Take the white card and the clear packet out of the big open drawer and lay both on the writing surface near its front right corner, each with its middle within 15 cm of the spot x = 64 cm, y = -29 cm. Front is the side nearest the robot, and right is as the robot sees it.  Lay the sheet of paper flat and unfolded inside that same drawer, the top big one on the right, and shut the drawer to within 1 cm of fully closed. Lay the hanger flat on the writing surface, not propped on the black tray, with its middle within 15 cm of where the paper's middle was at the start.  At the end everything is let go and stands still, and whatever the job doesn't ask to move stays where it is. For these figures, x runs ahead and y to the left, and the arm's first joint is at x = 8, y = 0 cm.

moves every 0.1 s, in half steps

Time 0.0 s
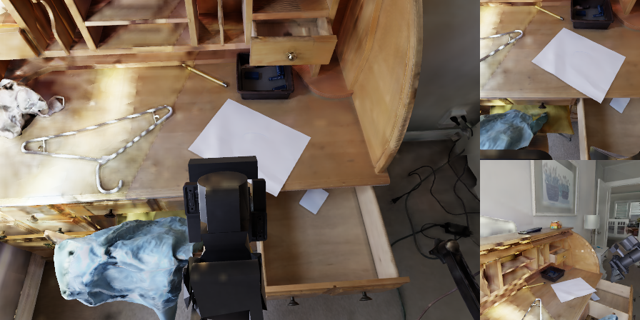C561 R494639298495570572600500508074

R521520495493500500500
R541538490486500500500
R577576481472500498500
R600612473459496496500
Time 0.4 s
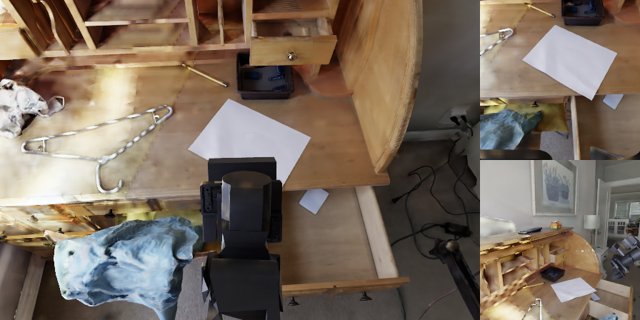C561 R502642298498572569600500504074

R613642465449492496500
R610656458445490498500
R608654454445488498500
R606648455447486499500
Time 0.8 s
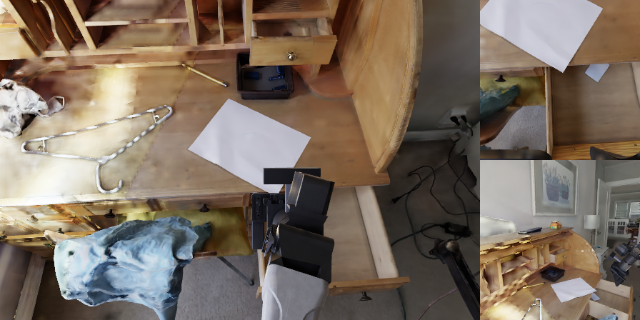C561 R523661294500587549600498502074

R598648452448486500500
R593642455453488501500
R577636461458490500500
R568634467462490498500
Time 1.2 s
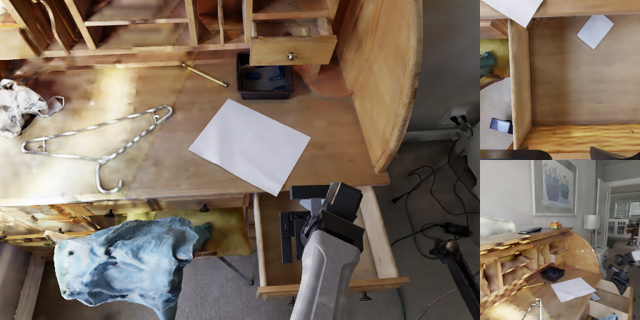C561 R537684288497596527600502505074

R553626467466492496500
R544624462469494495500
R534600453473496496500
R522584437474498499500
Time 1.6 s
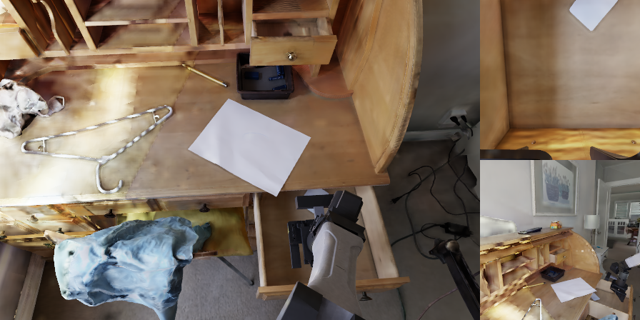C561 R544699286499598517600500508074

R511560419480498501500
R503548406482498502500
R496536394483498503500
R498518398489498502500
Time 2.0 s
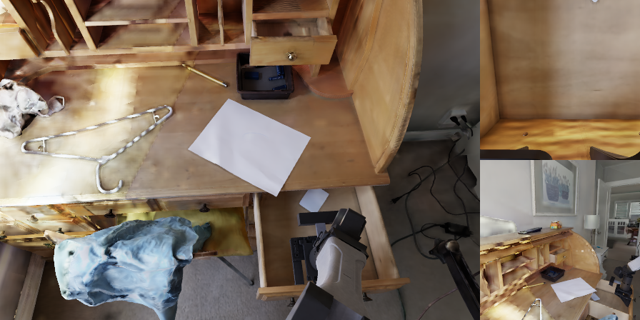C561 R545705278499599515600500508074

R498510398489500502500
R501512395484500501500
R500512407483500500500
R498512423484500498500
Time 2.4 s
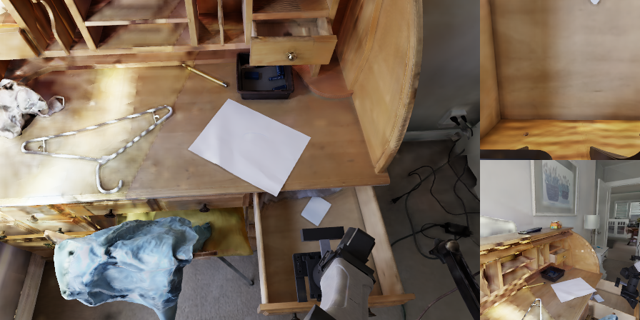C561 R546705269498599515600501508074

R497510439486500500500
R495510448486500500500
R496512453486500500500
R496510453486500500500
R496510453486500500500
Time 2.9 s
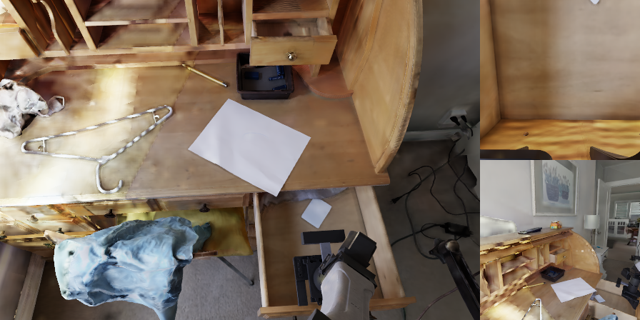C561 R546705268498599515600501508074

R496510453486500500500
R497510459487500498500
R498510469488500499500
R498510479491500499500
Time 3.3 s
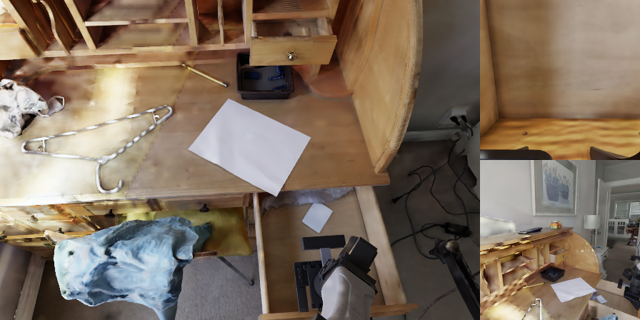C561 R546705264499599512600500508074

R495508487
R495508487
R496508485
R495508487
R495508487
R495508487
R495508487
R495508487
R495508487
R495508487
R498506503
R499504519494500501500
R503504551506506499500
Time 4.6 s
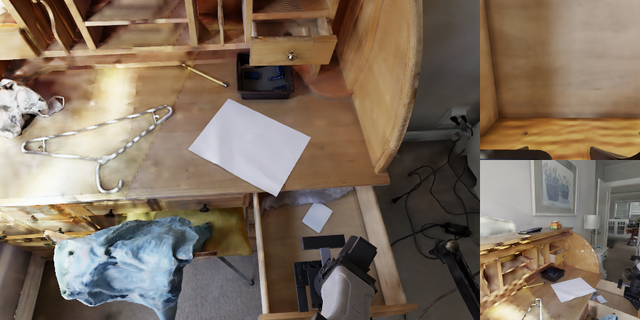C561 R546705264499599511600500508074

R505504582515512496500
R508504606536524494500
R508500631556530490500
R498498631566536493500
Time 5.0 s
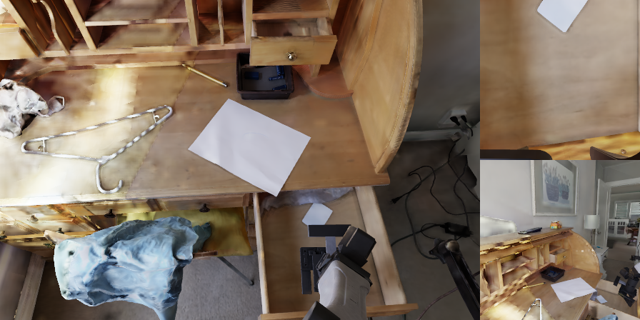C561 R553708276513596526599487497074

R475502612565536502500
R467500609567536506500
R470494616571534504500
R471498617570532505500
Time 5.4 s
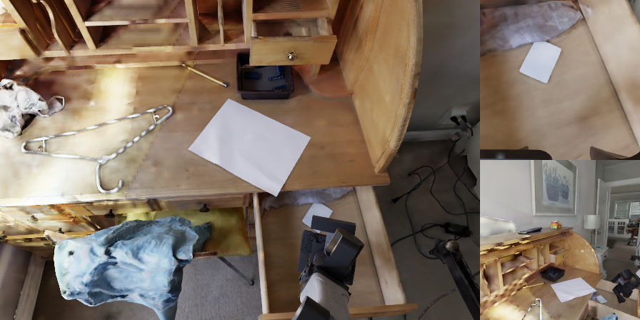C561 R555708292530578555595482473074

R467512612563530508500
R469540603555528512500
R469556598551528511500
R472556585540522513500
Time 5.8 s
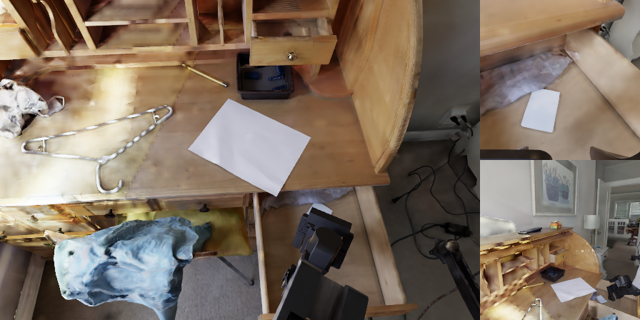C561 R555712307544556570588489454074

R472548574531516512500
R482520563525508510500
R488494562521502508500
R487482557518496506500
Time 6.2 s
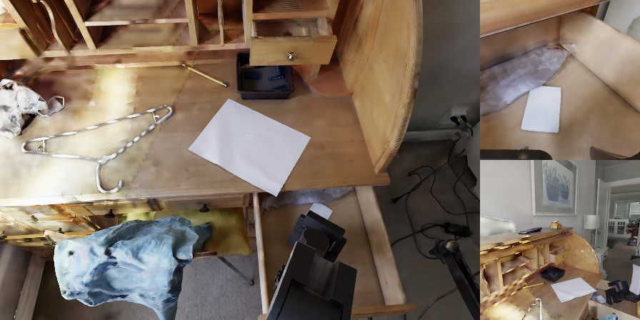C561 R555719309549554568584493446074

R485482556518494506500
R482484553515490506500
R479486554515490506500
R479490544513490506500
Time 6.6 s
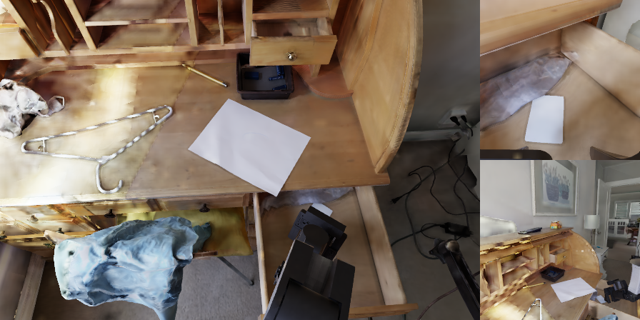C561 R554717313549551571584495445074

R482498526508492506500
R489502512504494505500
R495502507
R499498504
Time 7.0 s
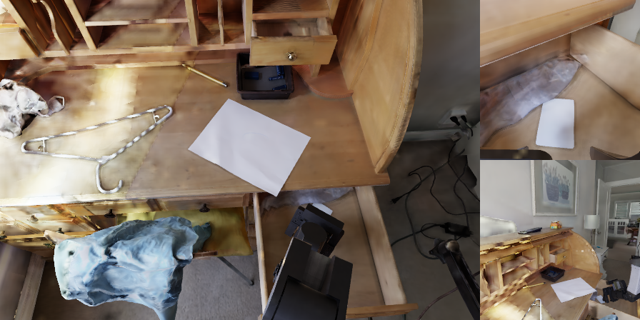C561 R552717316546550574585499448074

hold
hold
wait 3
R504506505
R508514513
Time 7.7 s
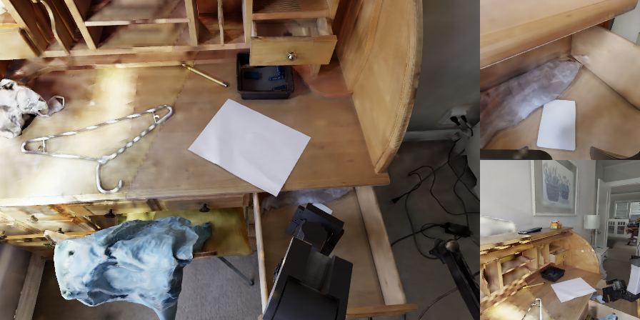C561 R553717317545550574585499448074

R511524523
R513532526
R513532526
R513530524
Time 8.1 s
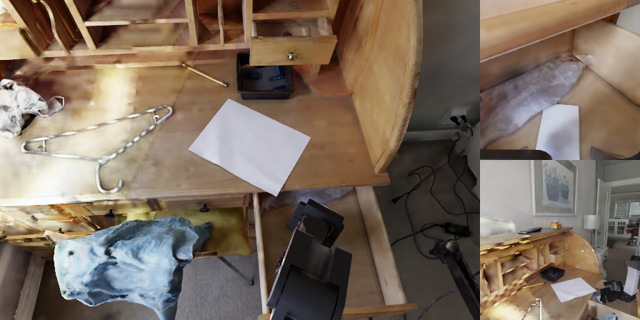C561 R555722321545549574585499448074

R511524520
R508524513
R505524506
R503526502
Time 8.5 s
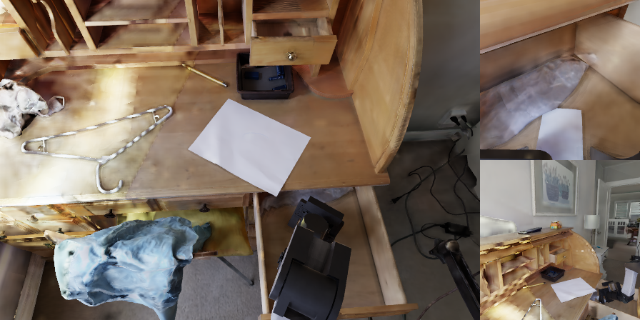C561 R556725324545549574585499448074

R503520500
R503516500
R503508500
R502508497
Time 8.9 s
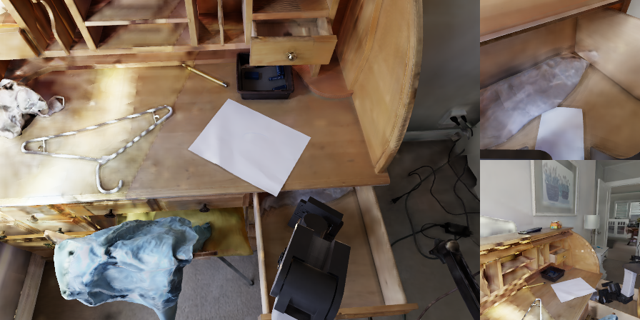C561 R556727325546549574585499448074

R501508496
R501508496
R501508496
R501508496
R501508496
R501508496
R501508496
R500508497
R498508496
R498508496
R498508496
R498508496497500500477
R499508494497500500477
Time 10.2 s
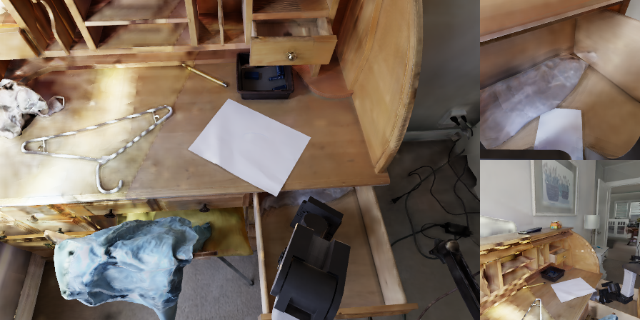C561 R557727325546548574585498448058

R496508495497500500489
R497506493
R497506493
R497506493
R495500487497500500506
R494494481
R491474467497496500500
R487452452496490502500
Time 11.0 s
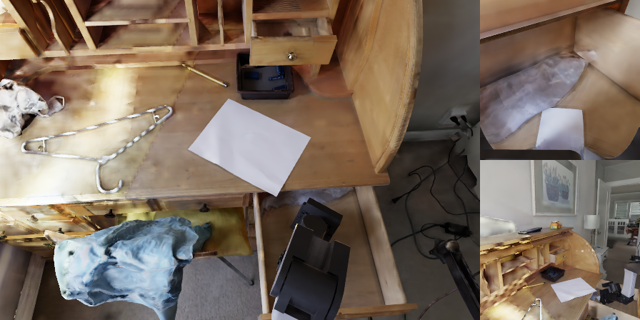C561 R555727322545550574586498449055

R486418451497480500500
R497386459504474498500
R508344481512466494500
R510318497517460490500
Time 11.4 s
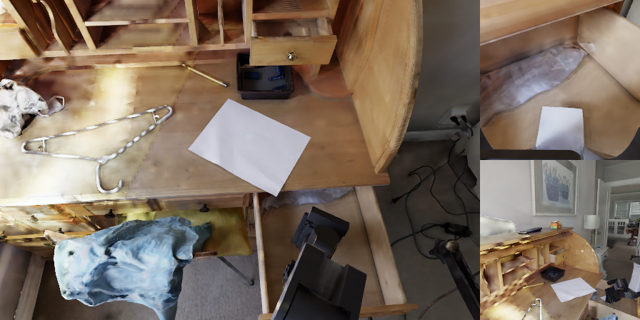C561 R553716312534558574591500458055

R507302507518454488500
R503298510518450488500
R502322514518456488500
R509336526522462486500
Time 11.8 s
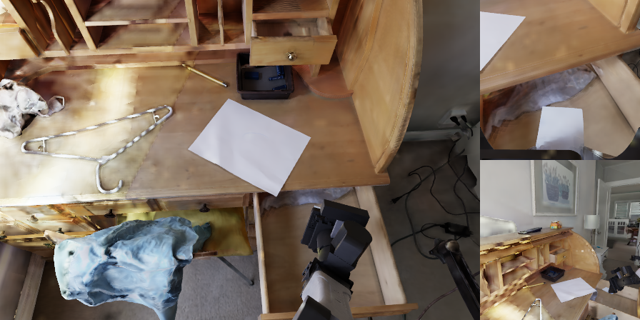C561 R552695310516558579597503478055

R512376528522474483500
R511412523520484485500
R511436515516492487500
R514444512513496489500
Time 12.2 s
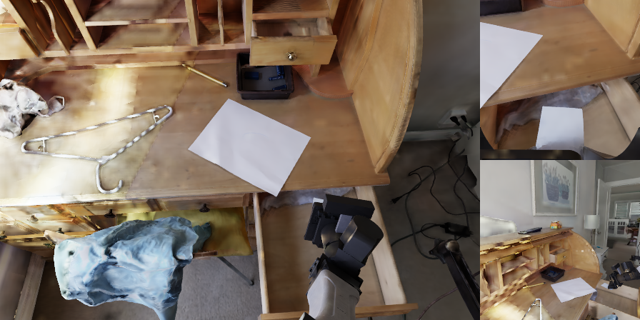C561 R551688312510555583599503486055

R517446510513498489500
R519444511514500488500
R518446513513500489500
R512460511510500493500
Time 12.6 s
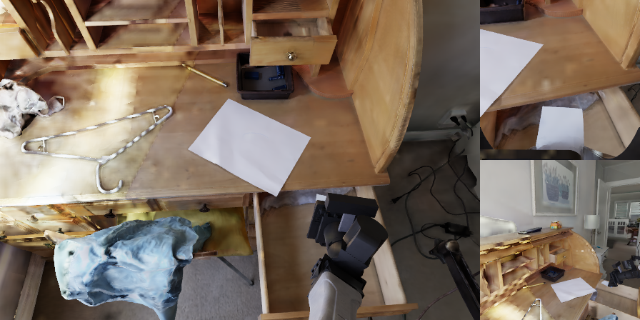C561 R553683313511551585599500487055

R507480507505500496500
hold
hold
hold
R501502523500492500500
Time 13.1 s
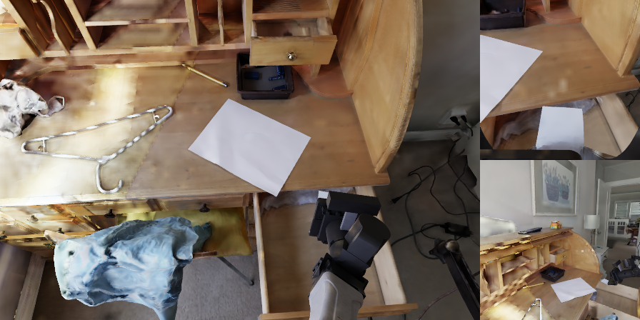C561 R553681314512550586599499487055

R500500549500484500500
R500504590498472499500
R492524615493462503500
R482542615493462503500
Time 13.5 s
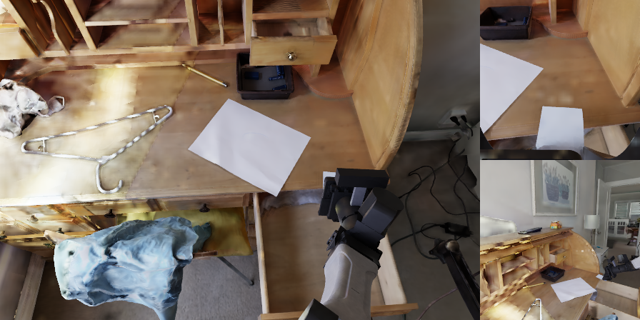C561 R558677328503548588600497498055

R473546608496464502500
R472556578495474504500
R475564556495484504500
R475566529494490505500
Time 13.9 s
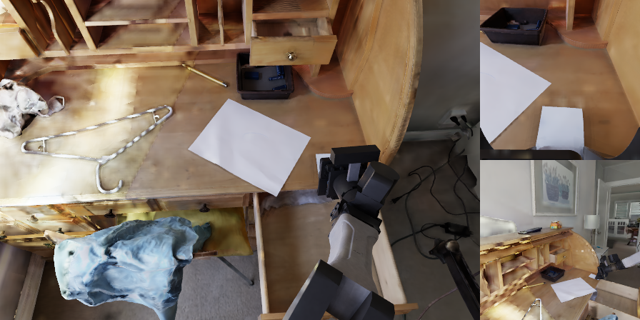C561 R557681341493547588599496509055

R476562517494494505500
R479548509494496505500
R480538508495496504500
R478534507495496504500
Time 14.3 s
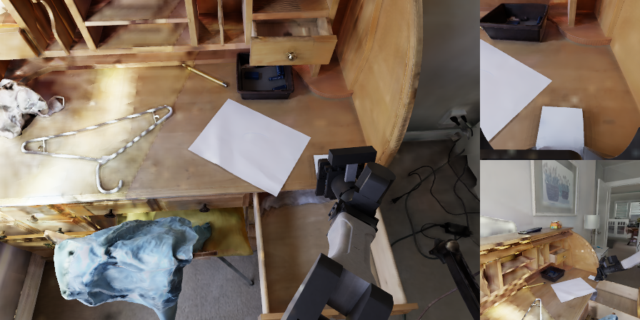C561 R557683341493548588599497510055

R478534507495496504500
R479536505492496504500
R479536505492496504500
R480532503495496504500
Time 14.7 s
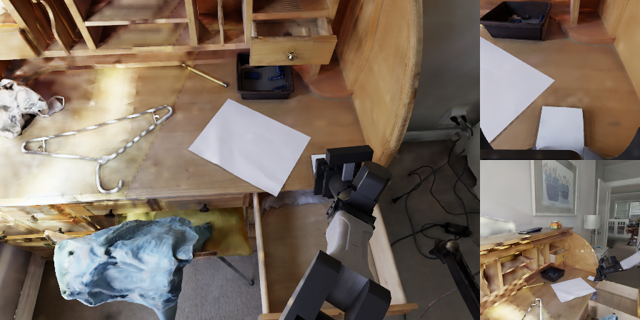C561 R555686342491548587599497511055

R488524499
R495512497
R500506497
R500506497
R500506497
R500506497
R500506497
R500506497
R500506497
R500506497
R500506497
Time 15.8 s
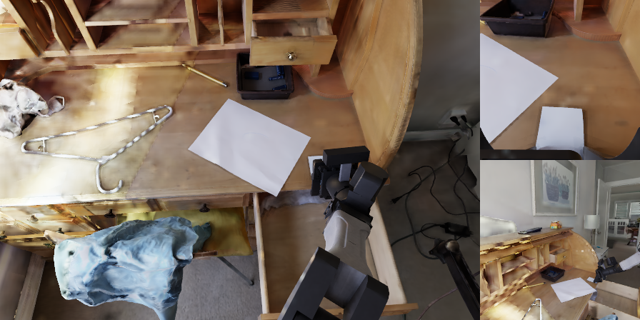C561 R554687343490549587599498512055

R501506496
R500506497497502500519
R500506497497502500519
R500504497497502500511
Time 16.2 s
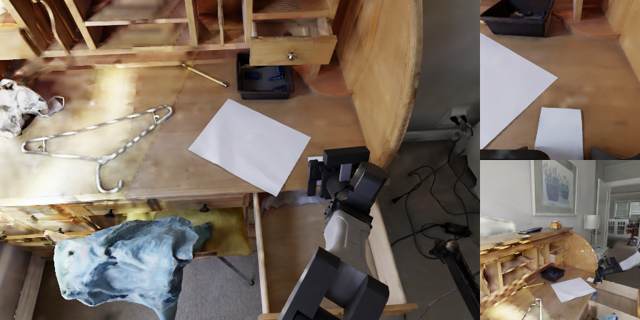C561 R554687343490549587599498512075

R498504496
R498504496
R500504497
R500504497
R500502497
R498482499503500500500
R500460500507500497500
R499442487510508507489
R497426473514516518489
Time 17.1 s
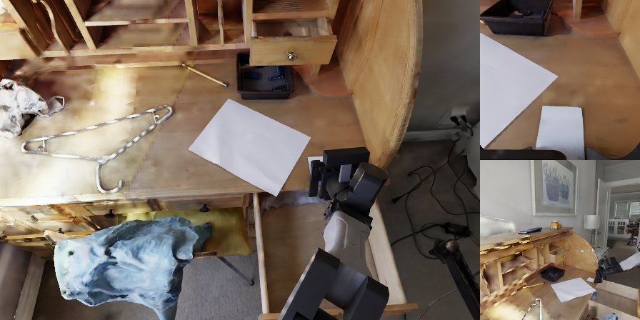C561 R554687341491549587599500511063

R491434447514530539487
R491446430514540556490
R494462415511550571485
R496476409509554580492
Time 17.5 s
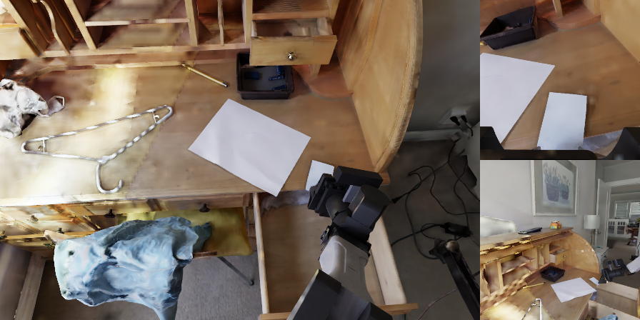C561 R550687329496547588596526490041

R491490423510556583485
R490492439512554584493
R491498464514556584485
R496504482515558582493
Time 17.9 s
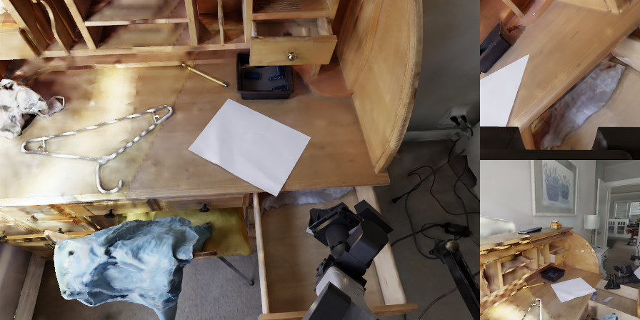C561 R548692319504545589572561466020

R498524499514560584486
R500556500509560587493
R501570506506560588492
R502566514507560583500
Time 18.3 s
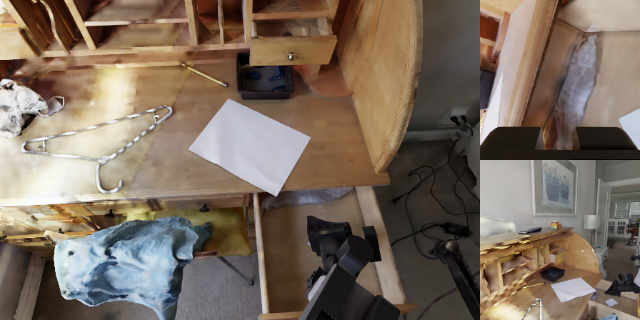C561 R547703318512545588530583453003

R506558529509552570495
R504554542508542557500
R506538551511528537500
R519512560513520519500
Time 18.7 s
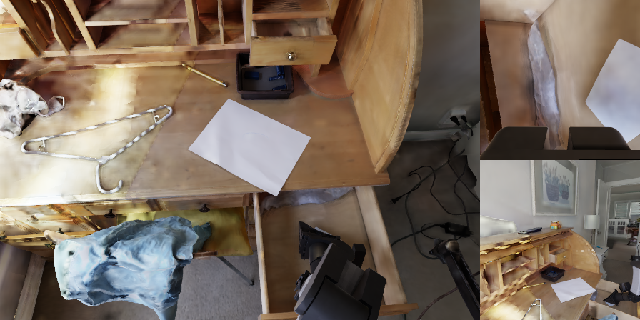C561 R544718320515552584496585448000

R526484550515514506500
R525472537514508500500
R522468528514504498500
R519468525512502496500
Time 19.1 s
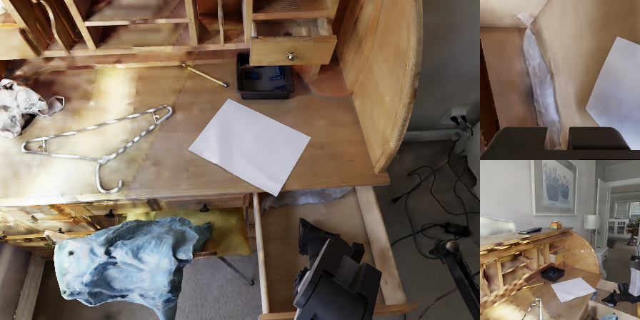C561 R545719323517552584491586449000

R517470524513502495500
R517468524512502494500
R513476519510500497500
R506486512
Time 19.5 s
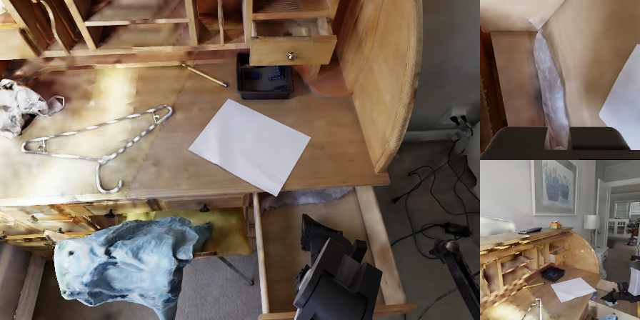C561 R547716325519548586492588453000

R503490507
R502494504
R502496501
R500496500
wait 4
R503494492492504501514
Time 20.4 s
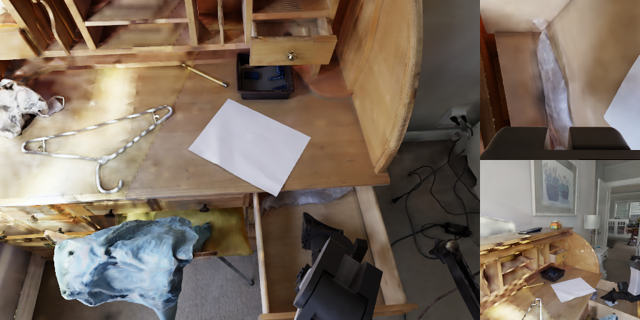C561 R548716326519548586492588453001

R508490486482506502510
R518478474469514502518
R534454470463518496506
R541448466460522491516
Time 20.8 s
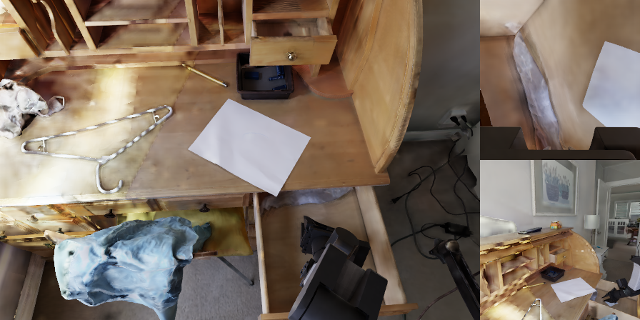C561 R547716320517566573481575436023

R545452464456522489509
R551462470455522488514
R556462476458520487508
R559464483459520486514
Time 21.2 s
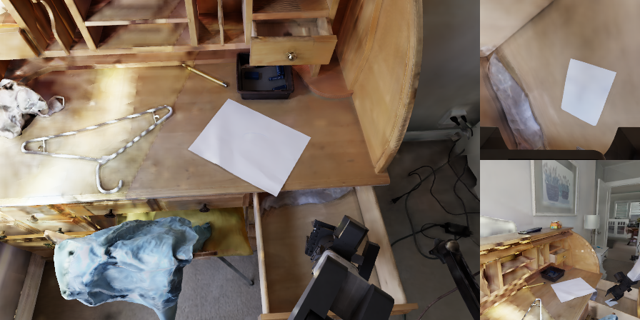C561 R551714313520586548472552419042

R555468485460520487508
R552476488460518487513
R549482490461518489508
R543496494460518491513
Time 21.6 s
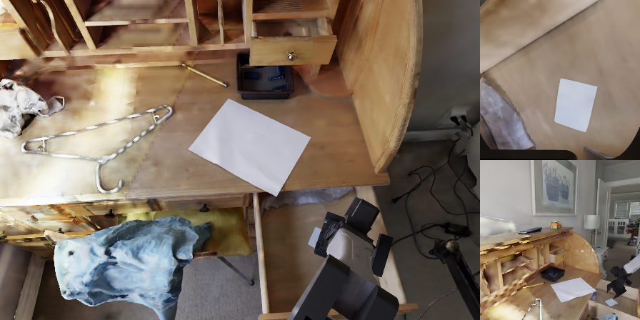C561 R558710310524594525466532412059

R538518488456520493507
R531530480453520496513
R531530480453520496508
R531522488462518495505
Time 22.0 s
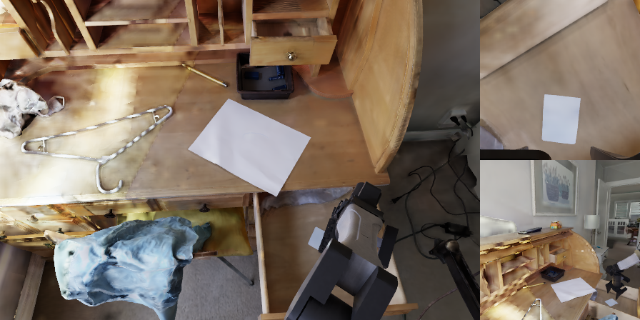C561 R561713306522597498457508410075

R529518494471514492500
R520512497483508493500
R510512497489504495500
R503510495493502495500
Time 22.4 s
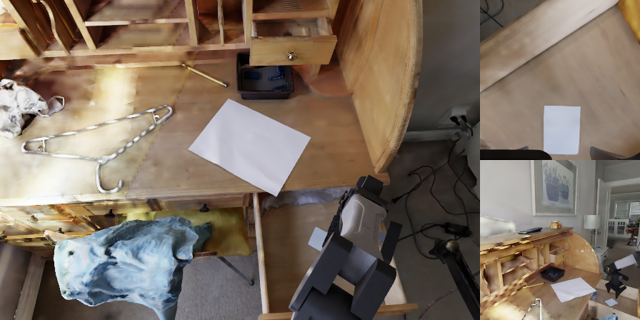C561 R565714307524597489453502412074

R499510494492500497500
R497510493494500498500
R496510495494500498500
R496510495
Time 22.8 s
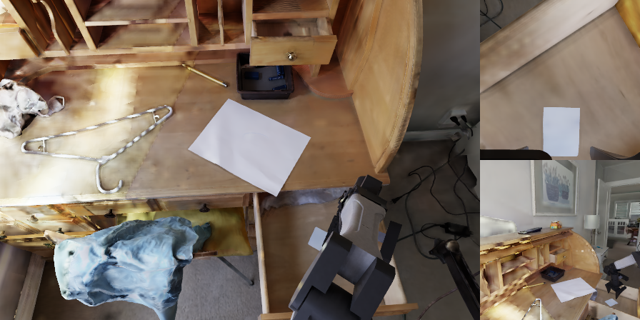C561 R565715306525596488453501412074

R498506496
hold
hold
hold
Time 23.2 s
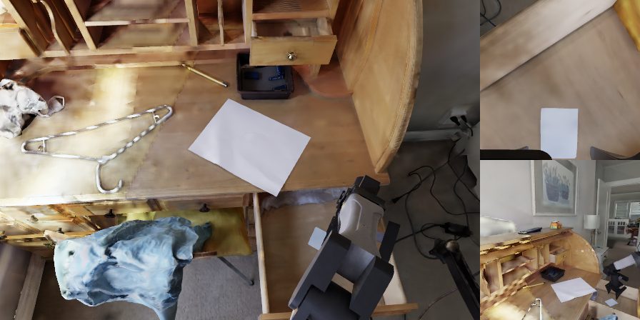C561 R564715306525596487453500412074

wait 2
R500516500
R499534502
R499556502500504500500
R495570497
R495562494
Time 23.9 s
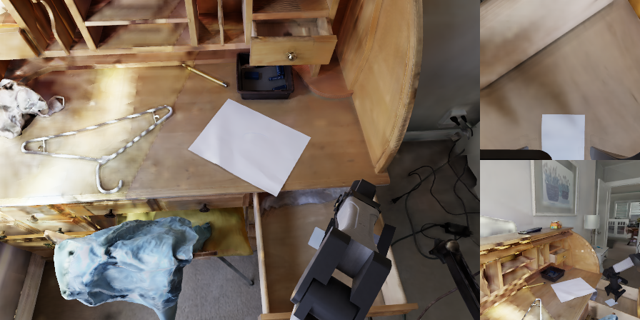C561 R565723307525596487451501413074

R493550493
R491534491
R491526491
R491518491
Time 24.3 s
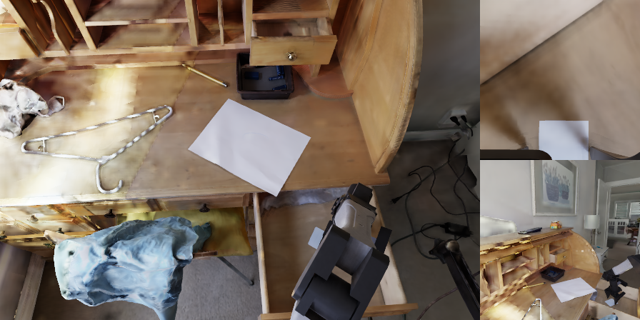C561 R565728307525596487451501413074

R493514490
R493512490
R493512490
R493512490
R493512490
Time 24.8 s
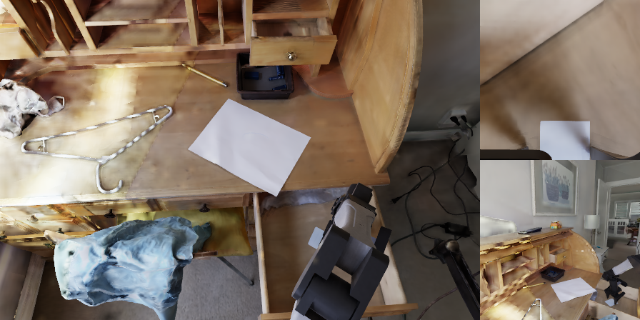C561 R565728307526596487451502413074

R491512489
R491510489
R491510489
R491510489
R491510489
R491510489
R491510489
R491508489
R491504489
R491506489498500503476
